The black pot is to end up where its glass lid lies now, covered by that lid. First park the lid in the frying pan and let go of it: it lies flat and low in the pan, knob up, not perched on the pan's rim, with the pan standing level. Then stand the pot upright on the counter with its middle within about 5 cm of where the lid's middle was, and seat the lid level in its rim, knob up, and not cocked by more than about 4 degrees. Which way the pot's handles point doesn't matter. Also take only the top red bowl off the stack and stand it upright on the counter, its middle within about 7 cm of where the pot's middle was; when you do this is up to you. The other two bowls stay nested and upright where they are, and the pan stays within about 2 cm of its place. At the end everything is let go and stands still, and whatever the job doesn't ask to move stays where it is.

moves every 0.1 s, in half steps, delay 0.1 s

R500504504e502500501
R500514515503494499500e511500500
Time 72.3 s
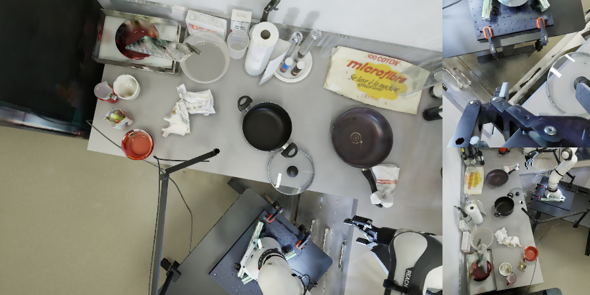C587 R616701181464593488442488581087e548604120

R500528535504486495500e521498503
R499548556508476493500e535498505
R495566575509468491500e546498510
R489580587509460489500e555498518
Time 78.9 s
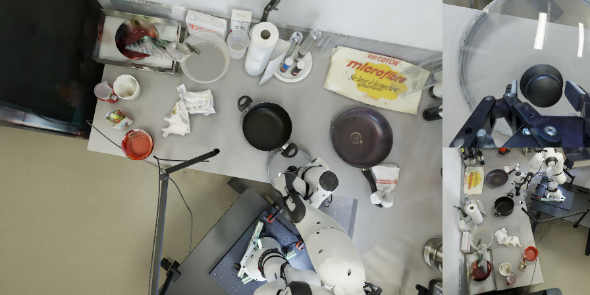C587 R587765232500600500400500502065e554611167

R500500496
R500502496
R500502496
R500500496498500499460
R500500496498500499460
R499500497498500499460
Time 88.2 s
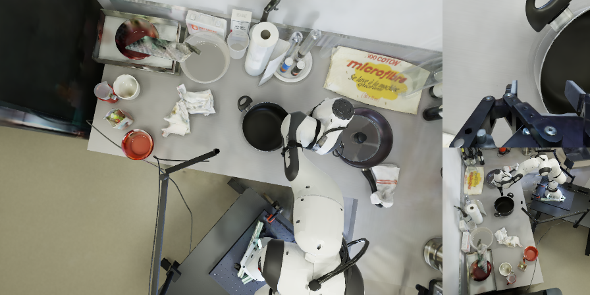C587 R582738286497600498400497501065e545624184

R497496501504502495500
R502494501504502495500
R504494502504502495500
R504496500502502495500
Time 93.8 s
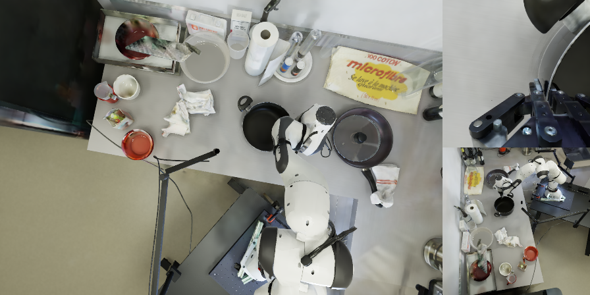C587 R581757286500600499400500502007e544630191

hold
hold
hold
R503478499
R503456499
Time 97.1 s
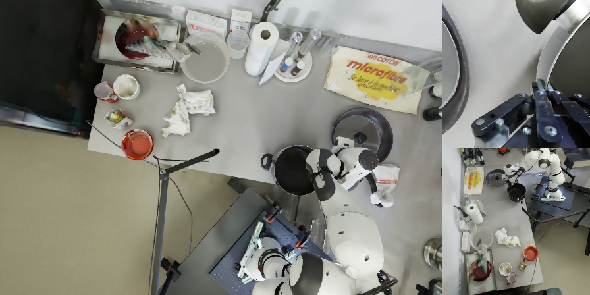C587 R615756250500600500413500451004e560617176

hold
hold
hold
R499500497499500502540
R499500497499500502540
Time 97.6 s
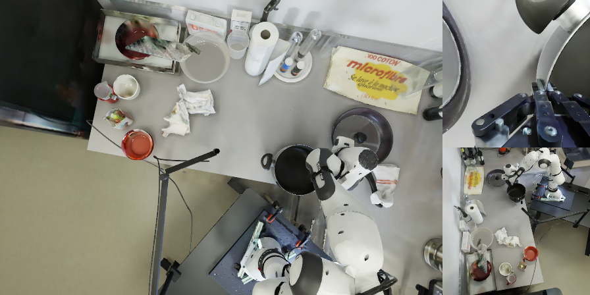C587 R615756251501600500413500451004e560617176

R499480497499500502540
R494460495497500501540
R493426492497500501540
R491392485497500503539
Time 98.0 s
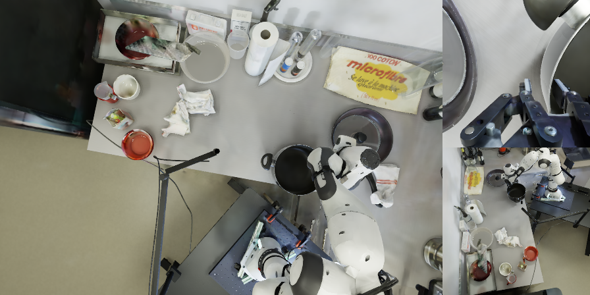C587 R617754252501600501413502451039e561617176

R526388496496508505529
R558398508496514505520
R603434524494522504510
R635468536493526501500
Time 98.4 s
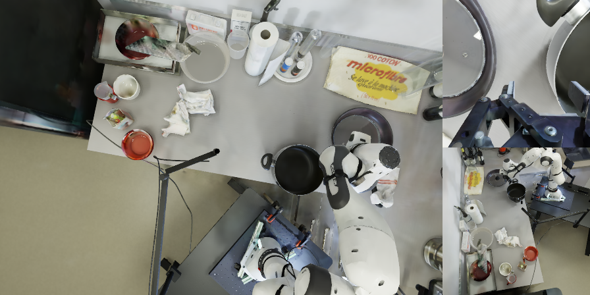C587 R622740256500600503411502454073e562614171

R653496549491530500500
R661514561488530501500
R662524570488528501500
R661524576490528502500
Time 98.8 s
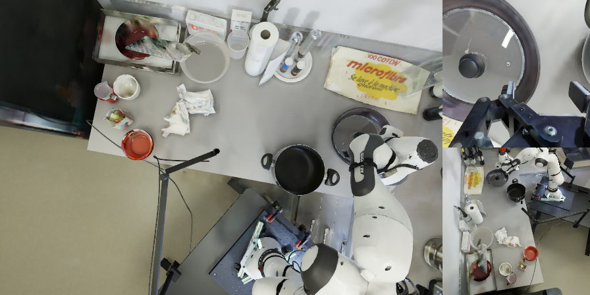C587 R645735262501600503405502468074e569621179

R652536577490526502500
R644544575492526503500
R603570559492520503500
R566592545493514501500
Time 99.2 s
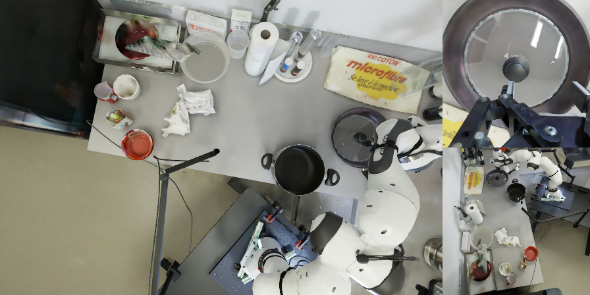C587 R668738271500600502402501479074e580638192

R529604528493510501500
R506602520493506501500
R497586516496504500500
R498570514
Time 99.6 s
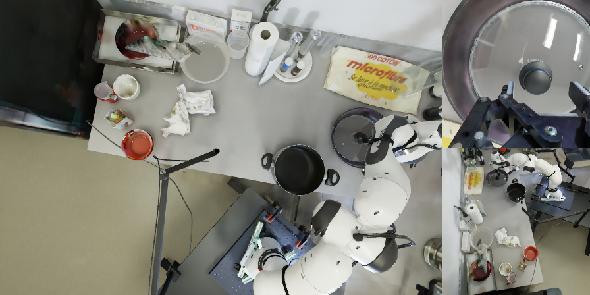C587 R674754274499600500402499483074e588652197

R498556510
R499546508
R499528506
R499514506
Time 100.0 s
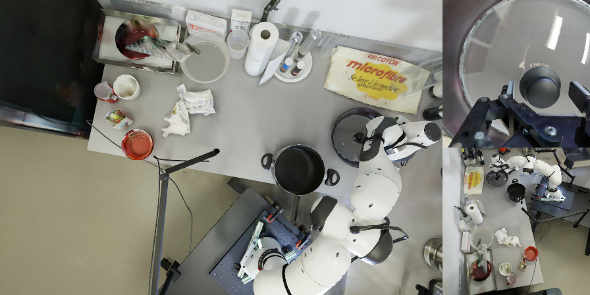C587 R674763274499600500401499483074e589657199

R497502507
R497498507
R495498506
R494498504
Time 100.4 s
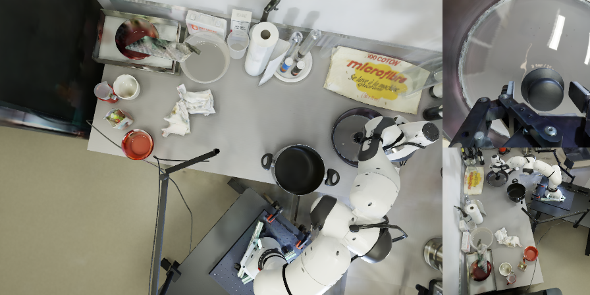C587 R675764275500600500401500483074e590658199

R495500502
hold
hold
hold
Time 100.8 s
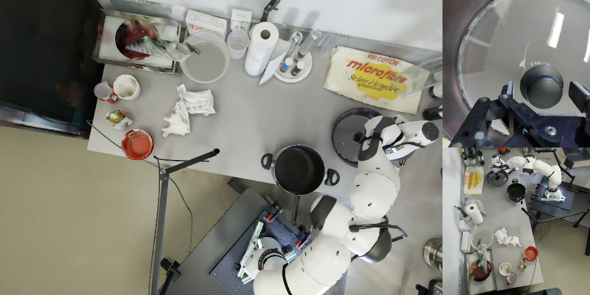C587 R674764275499600500401499484074e590658199

hold
hold
R499500497498500499460
R499500497498500499460
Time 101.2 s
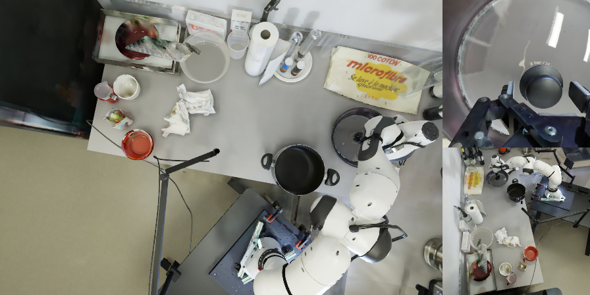C587 R674764275499600500401499485072e590658199

R502500496498500499460
R502498496498500499460
R502498496498500499460
R502498496498500499460
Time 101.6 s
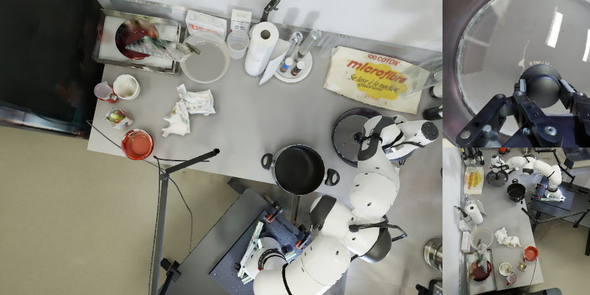C587 R674764276499600500401499485046e590658199

R502480496498500499460
R502464496498500499460
R501424498
R498386499
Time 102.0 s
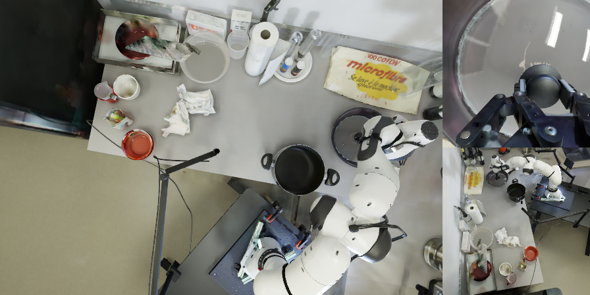C587 R674764275500600499401500485046e589658199

R496346500
R491320500
R477312492
R465316484502498505490
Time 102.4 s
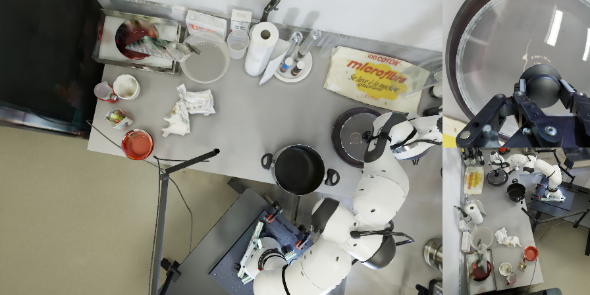C587 R675748276502600498401501485046e588652197

R421358465500496504490
R384400446498494504490
R348448428498492505490
R325478417499492506490
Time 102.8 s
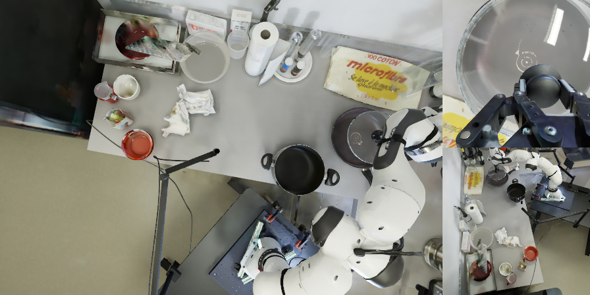C587 R669729273503600496402502483046e582640192

R319494410502492505490
R318498403503492503490
R318496401505490504490
R318492401506490507490
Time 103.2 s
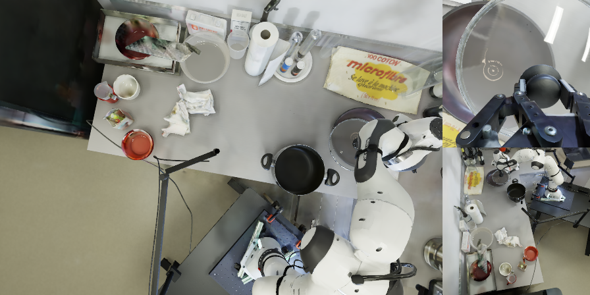C587 R647730264504600492402502479046e569625184

R319490404506490507490
R323490406506490507490
R324490408508490506490
R325492411508490506490
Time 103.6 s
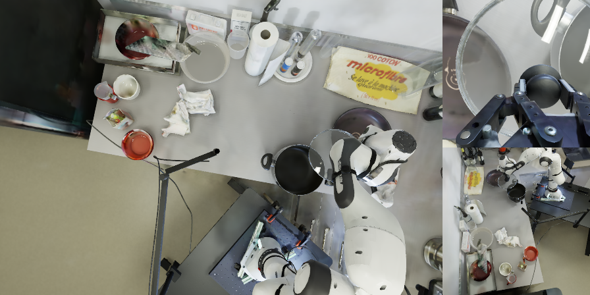C587 R624732252505599488403502474046e561614170

R332490414508490506490
R339490419509490509490
R367488436509492509490
R393486450511494509490
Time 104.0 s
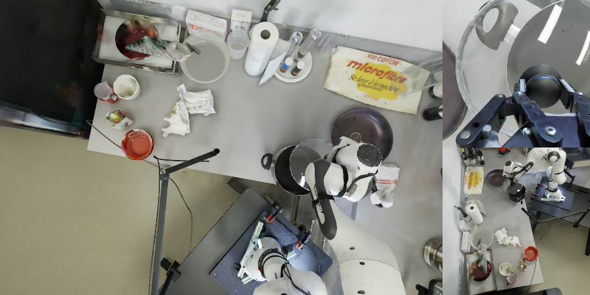C587 R602734241506599487405502470046e561607155

R427482467510496507490
R451482478510498507490
R463482486509498504490
R466484489509498504490
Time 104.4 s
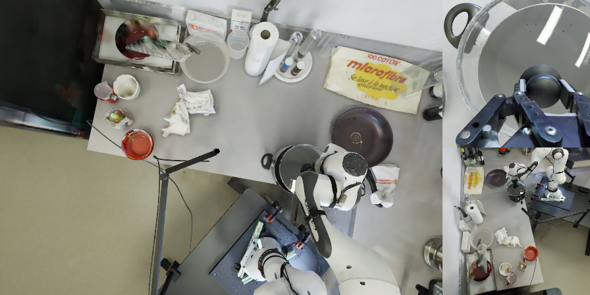C587 R593734236505599487405500469046e562605146

R470484493509498504490
R476484496508498506490
R479484497508498506490
R483482499507498503490
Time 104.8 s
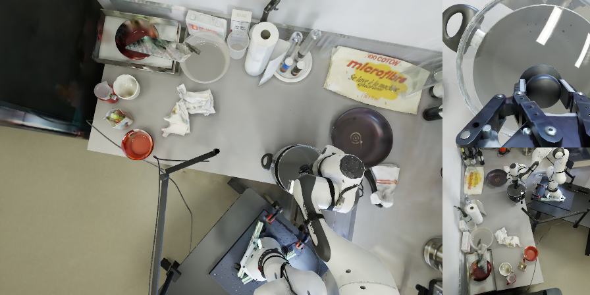C587 R591734235505599488405501468046e562605145

R483484499507498503490
R483484499507498503490
R485484500506498505490
R489488500505500504490
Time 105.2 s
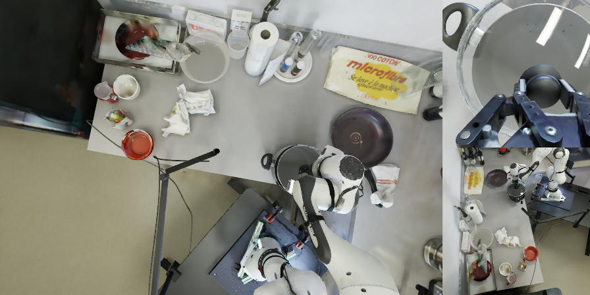C587 R590733235504599489405501468046e563604143

R494492499
hold
hold
R502504501
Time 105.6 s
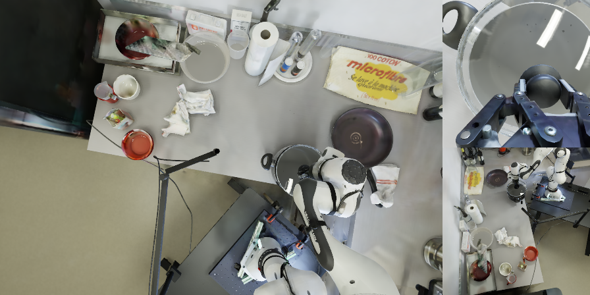C587 R589731235502600491405500468046e564604140

R504504502
R504504502
R504504502
R504514500
R505522498502500501490
R505530498
R504536500
R504532502
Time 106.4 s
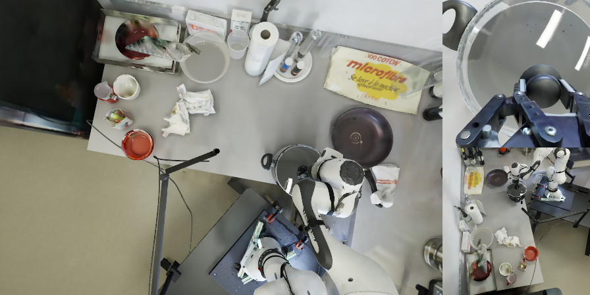C587 R589734235503600492405500468046e564604141

R504526506
R503520508
R501514512
R499510513
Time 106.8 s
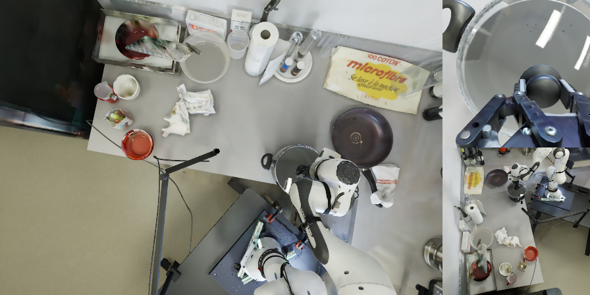C587 R589737235503600492405501469046e563605144

R498506514
R497504516
R497504516
R499504517
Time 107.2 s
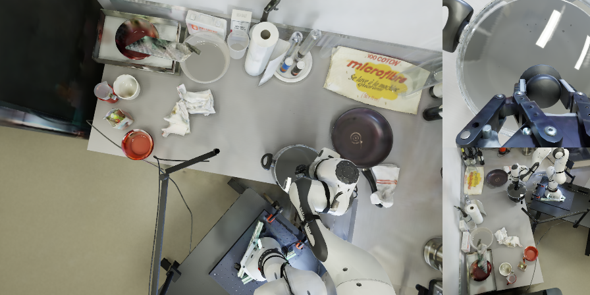C587 R588738235503600492405500469046e562605145

R500506515503496503490
R501508513505496504490
R501510512506496505490
R500512509506498505490
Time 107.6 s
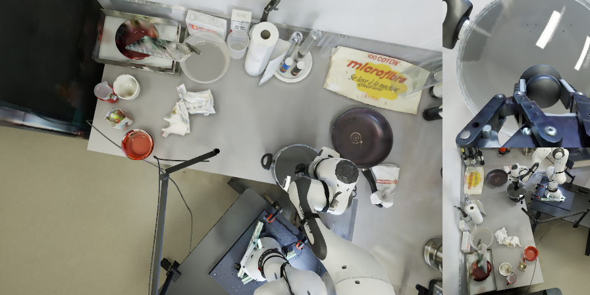C587 R588739236502600494405500469046e562605146

R499514506508498506490
R499514506508498506490
R499512506508496506490
R500510504506496505490
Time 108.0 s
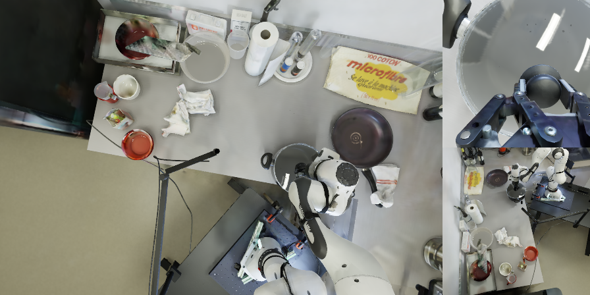C587 R588740237501600497405500469046e562605146

R501510503505498504490
R501508503
R501506503
R501506503
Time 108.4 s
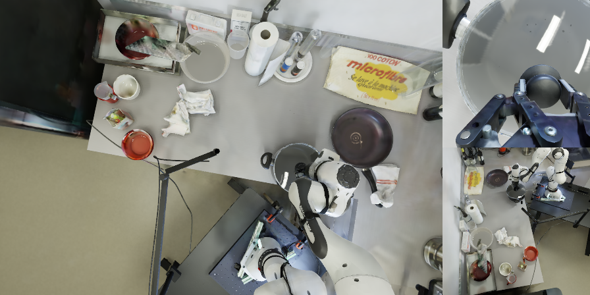C587 R588741237500600499405500469046e562605146

R501506503
R501504503
hold
hold
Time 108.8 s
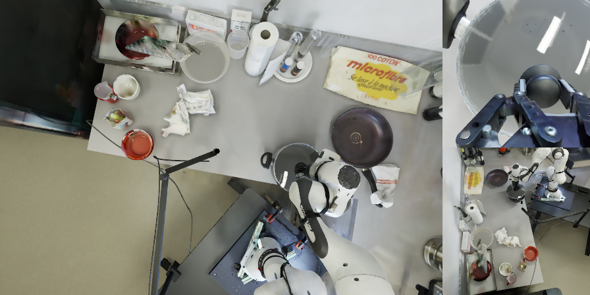C587 R588741237499600499405499468046e562605146

hold
hold
R500502500500498500519
R500502500500498500519
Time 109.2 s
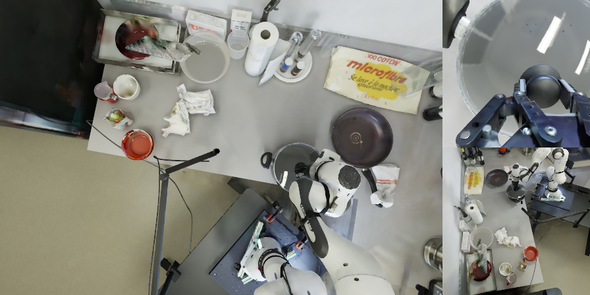C587 R588741237499600500405499468046e562605146

R500502500500500500519
R501502498500500500513
R500480496
R500456496
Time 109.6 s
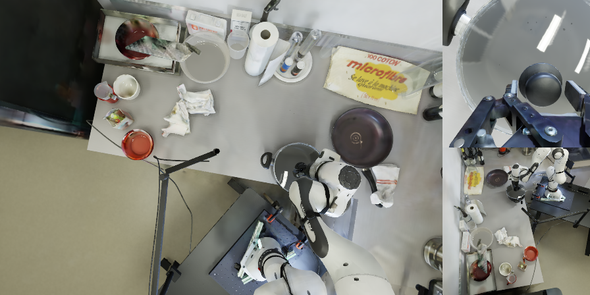C587 R588741238499600500406499467065e562605146

R474422490498496499500
R446392483499492497500
R395390471499486497500
R358398461502482496500
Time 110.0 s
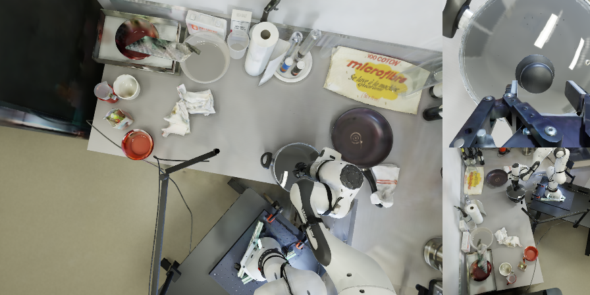C587 R585733239499600500407499464066e564604140

R334412450502478496500
R329424441501478494500
R333428438501478492500
R340428442502478490500
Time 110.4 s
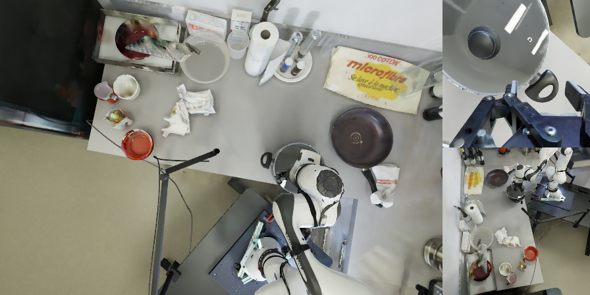C587 R559721236498600502412499452066e566604127

R347426445502476490500
R351424447502476490500
R353422452502478490500
R353416456502480490500
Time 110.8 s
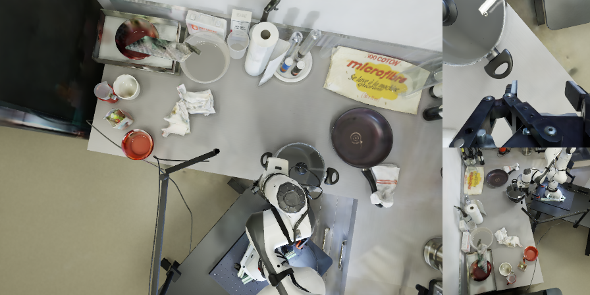C587 R533711231500600504421503439066e567605120

R352410463501480492500
R353408465501480492500
R354406470500480491500
R355406472500480489500
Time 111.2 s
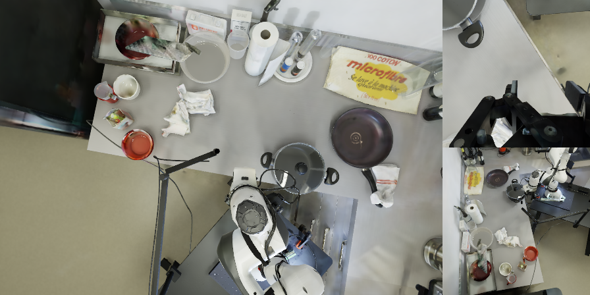C587 R508698226501600507430506429066e566605119

R351410480499480488500
R347416484499480488500
R341424493499480488500
R339430498499480488500
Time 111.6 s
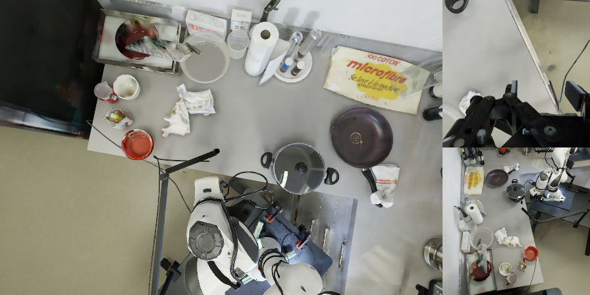C587 R485685221501600510441508419066e562604124

R333440506499480487500
R329446511499480487500
R324458522499480487500
R322468530499480487500
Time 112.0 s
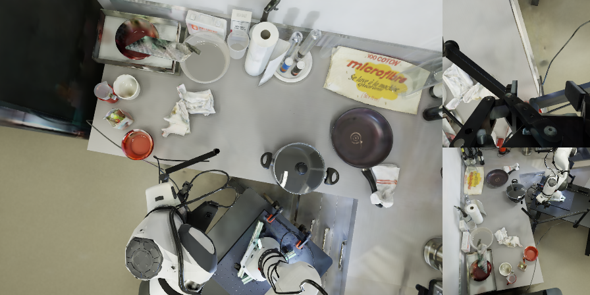C587 R459675220501599511454511412066e550603134

R326492545502480486500
R329514555504478486500
R344550564505476485500
R356578567505476485500
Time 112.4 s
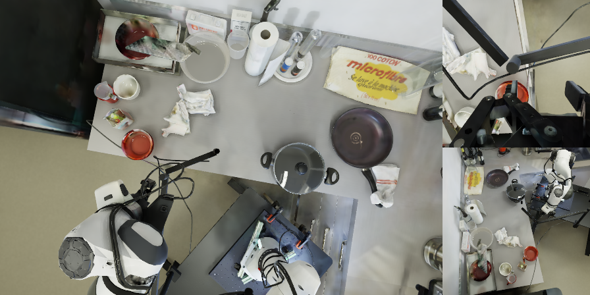C587 R432674223501599512466512407066e532608147

R378604568504478486500
R391620567503480488500
R405628569506480492500
R414632569508482493500
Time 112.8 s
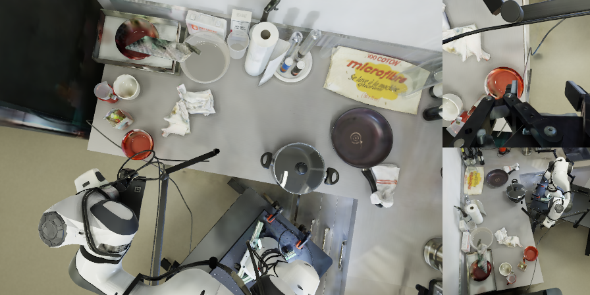C587 R414691230504599513479513403066e515619158

R425636565507482494500
R431638561507482494500
R437640562507484494500
R442642562509484495500
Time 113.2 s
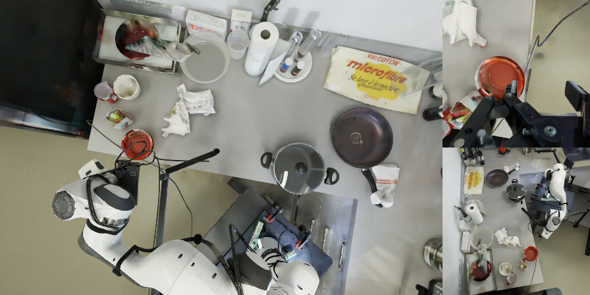C587 R403713237505599514489514402066e503632166

R444640562509484495500
R446640561509484495500
R452620558508486497500
R458600554508490497500
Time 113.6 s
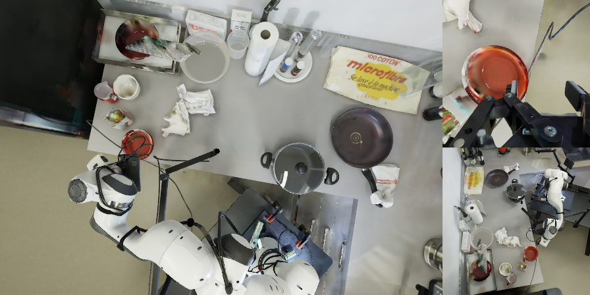C587 R395735242505599515498515401066e495646172

R469564545508494497500
R478536539507496499500
R487512529507498499500
R496498524507500499500
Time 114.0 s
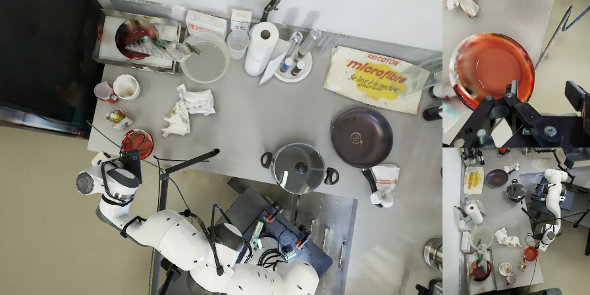C587 R390747246505599516503516401066e490659174

R502492521506502496500
R504492520506502496500
R508494517506502496500
R512496516504502495500
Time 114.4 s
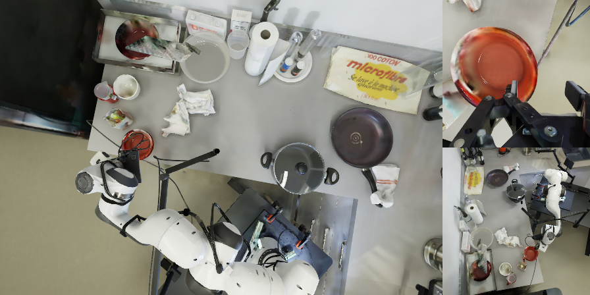C587 R389747247503598517503517401066e489661175

R512496512504502495500
R509498509
R507498503
hold
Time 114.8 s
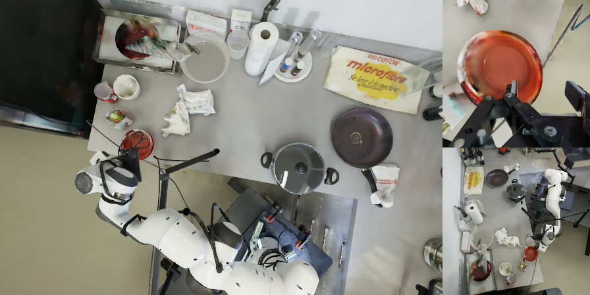C587 R390747249505598519504519402066e489661175

hold
hold
hold
hold
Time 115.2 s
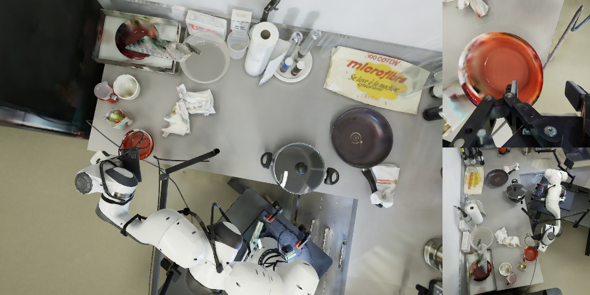C587 R390747249506598519503519402066e489661175

R496516505498500499468
R491530511498500499468
R489546510499500502471
R487558510499500502481
